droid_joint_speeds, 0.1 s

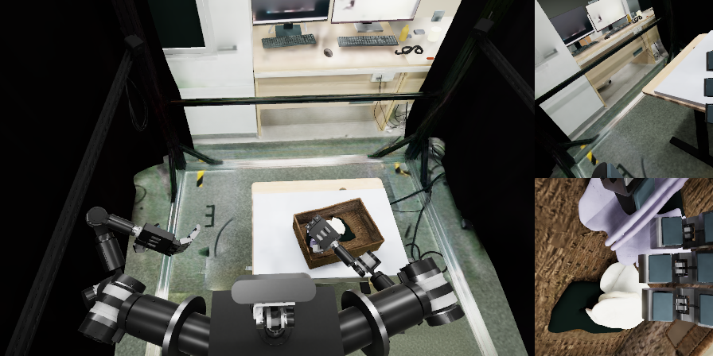R joints 97 -60 -109 -61 -3 -19 -1, 451 -251 56, 12 -35 -93, -99 5 -15, 11, tips -108 -73 124, -94 -92 116, -65 -104 119, -43 -122 112. L joints -82 -43 -144 93 -99 -135 -27, 418 442 326, 93 1 -37, 1 -100 1, 114, tips -112 41 144, -161 174 130, -136 196 129, -109 215 122. Camera -166 4 1509, 57 0 -82, -3 -100 -2

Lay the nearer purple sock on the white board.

[-0.04, 0.08, -0.01, -0.24, 0.04, 0.17, 0.03, 0.91, 0.000, 0.000, 0.000, 0.000, 0.000, 0.000, 0.000, 0.000, 0.000, 0.000, 0.000, 0.000, 0.00, 0.00, 0.00, 0.00, 0.00, 0.00, 0.00, 0.00, 0.000, 0.000, 0.000, 0.000, 0.000, 0.000, 0.000, 0.000, 0.000, 0.000, 0.000, 0.000]
